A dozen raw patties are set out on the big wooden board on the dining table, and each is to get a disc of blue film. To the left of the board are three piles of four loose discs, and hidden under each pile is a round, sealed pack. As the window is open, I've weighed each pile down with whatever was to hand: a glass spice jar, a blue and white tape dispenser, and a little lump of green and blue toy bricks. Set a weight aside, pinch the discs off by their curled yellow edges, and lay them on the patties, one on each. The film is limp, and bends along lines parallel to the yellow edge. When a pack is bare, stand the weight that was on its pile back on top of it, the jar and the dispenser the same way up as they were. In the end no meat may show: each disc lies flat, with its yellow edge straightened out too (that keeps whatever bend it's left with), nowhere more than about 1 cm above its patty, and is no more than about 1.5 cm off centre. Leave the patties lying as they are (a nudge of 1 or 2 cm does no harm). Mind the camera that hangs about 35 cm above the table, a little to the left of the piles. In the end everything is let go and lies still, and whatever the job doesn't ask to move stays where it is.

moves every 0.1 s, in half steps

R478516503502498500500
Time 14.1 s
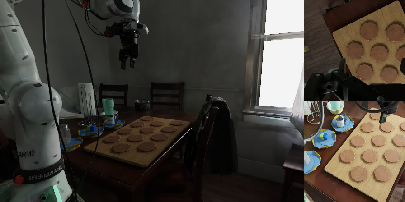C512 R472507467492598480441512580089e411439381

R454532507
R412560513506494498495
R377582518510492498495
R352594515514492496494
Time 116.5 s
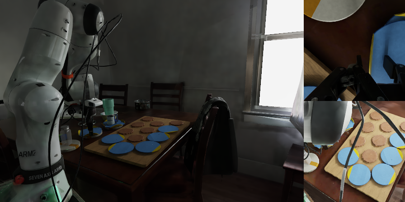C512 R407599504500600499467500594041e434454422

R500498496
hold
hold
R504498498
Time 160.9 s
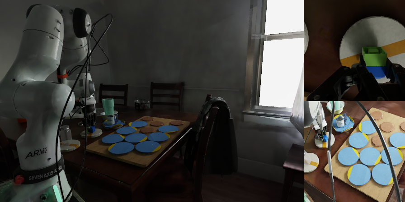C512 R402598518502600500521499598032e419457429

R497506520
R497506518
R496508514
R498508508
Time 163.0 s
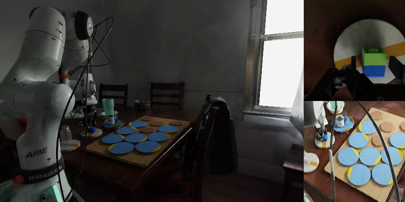C512 R401599520500600499519501598058e420459431

hold
hold
hold
R504500502
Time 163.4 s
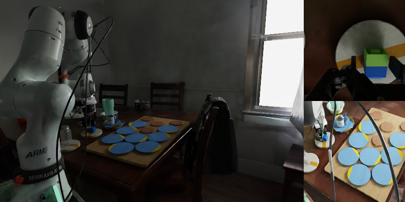C512 R401599520500600499519501598058e419458431

R506474506502500500500
R508446506502498500500
R525406525500478500513
R541376541498458500513
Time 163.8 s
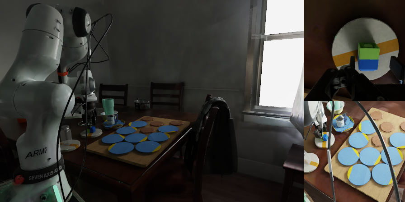C512 R403592522502600502514498599066e419456428

R564370568496432502525
R579376592494412504516
R587394607492402506517
R590408617490398506507
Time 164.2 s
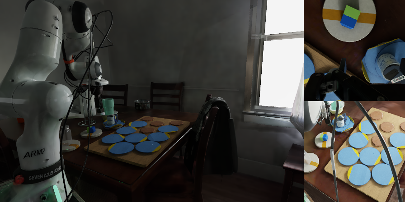C512 R416572534505600503473498596088e423454425

R588444627490416508500
R588478637490432510500
R576514624492458510500
R566536608492474508500
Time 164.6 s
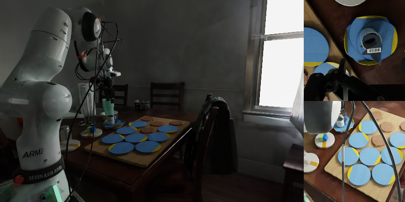C512 R429564549503600503445499584089e428461432

R540540575492486508500
R522530549494490506500
R511518528494494506500
R505510516494494504500
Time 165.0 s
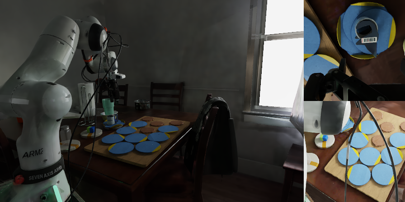C512 R433567556502600502443499582089e431468439

R502506510494494504500
R502506508494494504500
R502508510496496504500
R504506510
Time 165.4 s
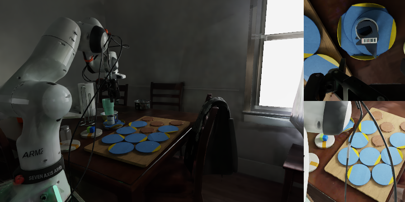C512 R433568556501600500441500581089e431470440

R502504508
R502500504
hold
R500496498
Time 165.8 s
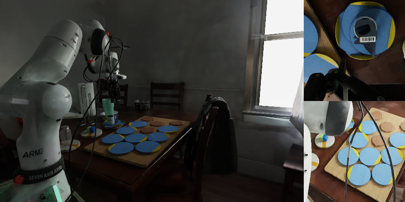C512 R433569558500600500441500581089e432471441

R500496496
R500498496
R500498494
R500498494
R500498494
R500498494
R500498494
R500498494
R500498494
R500498494
R500498496
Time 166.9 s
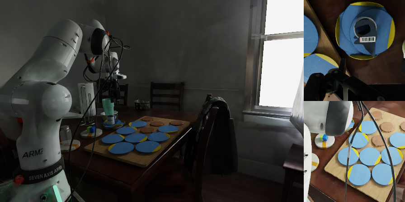C512 R433568558500600500441500581089e432471441

hold
hold
hold
hold
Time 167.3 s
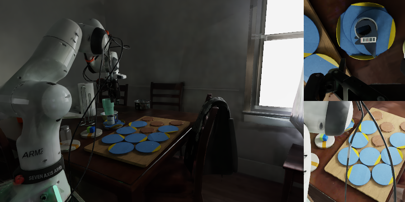C512 R433568557500600500441500581089e432471441

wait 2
R488518490
R473534481
R457566469
R445590464
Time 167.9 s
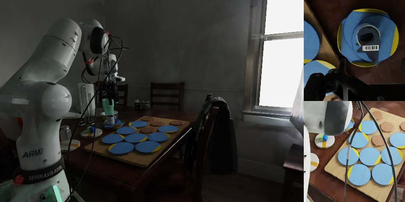C512 R430574554499600498440501580089e432470440

R455608471
R471614483
R488598496504502496500
R500582510504502496500
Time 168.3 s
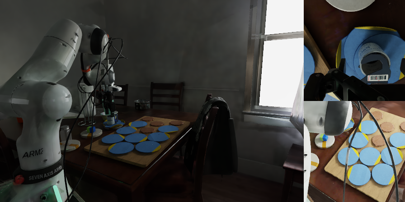C512 R425588548499600498440501580089e432471441

R503554516506502496500
R503530520506504496500
R501514522506504496500
R501508520504502496500
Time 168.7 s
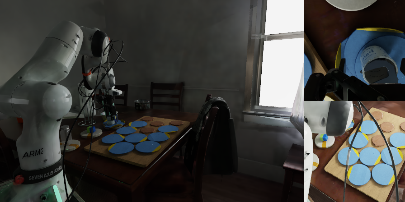C512 R425593548499600498441501580089e432473442

R499508520504502496500
R501508520504502496500
R501506518
R501506516
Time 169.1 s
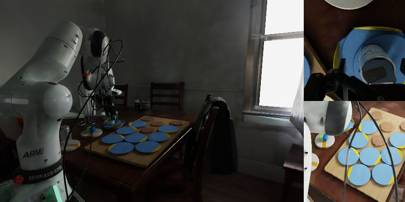C512 R425593549500600499441501581089e431473443

R500506512
R502506510
R502504506
hold
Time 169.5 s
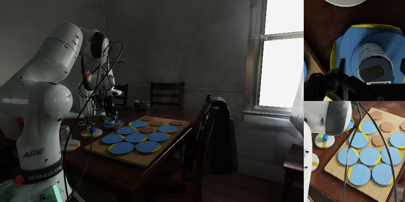C512 R425594551501600500441500581089e431474444

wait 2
R498498498
R498498496
R498498496
R498498496
R498498496
R498498496
R498498496
R500498496
R500498496
R500498496
R500498496
R500498496500500500460
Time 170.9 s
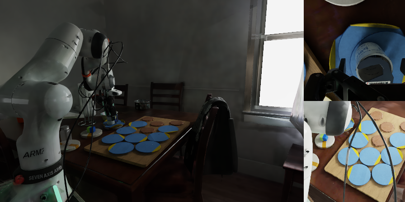C512 R425594551500600500441500581087e431475444

R500498496500500500460
R500498496500500500460
R500498496500500500460
R500498496500500500460
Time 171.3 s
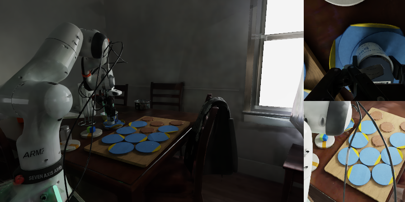C512 R425594551500600500441500581052e431475444

R500498496500500500460
R500498496500500500460
R500498496500500500460
R500498498500500500460
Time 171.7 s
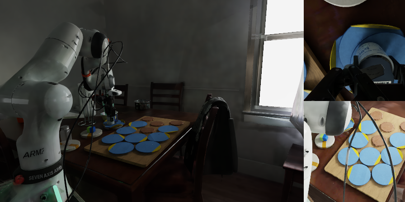C512 R425594551501600500441501581051e431475444

hold
hold
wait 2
R500474500
R498448500
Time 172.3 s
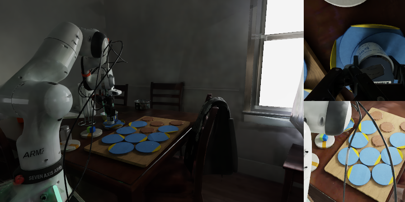C512 R425593551501600500441500581051e431474443

R456434489
R411432475
R363452460
R332474449
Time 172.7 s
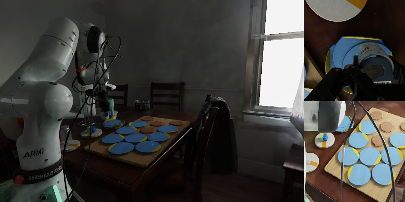C512 R413584550501600502440499580051e427469440

R322490446
R322496446
R349522457
R373546466
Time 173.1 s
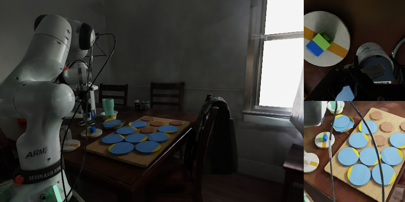C512 R386584541501600499440501580051e418466439

R425572482
R466590499
R496588512
R507580520
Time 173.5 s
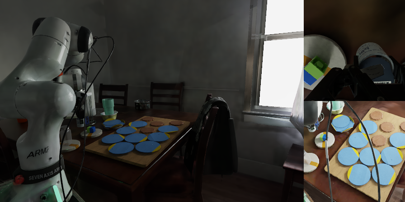C512 R379594537500600499440501580051e415468441

R503554522
R497532522
R495514522
R493508522
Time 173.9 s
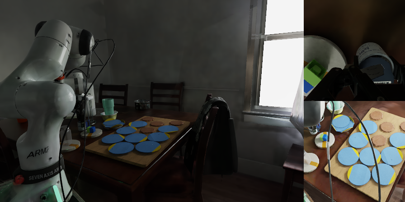C512 R379598538500600498441501580051e415471443

R495508522
R495508520
R497510516
R498508510
